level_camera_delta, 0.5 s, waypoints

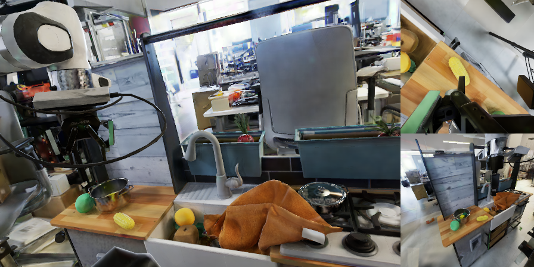R -307 191 532, -9 99 -8, -93 -11 -35, 66. Camera 424, -6 30 95, 98 19 0

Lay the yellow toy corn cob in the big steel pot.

R499632553512445492499
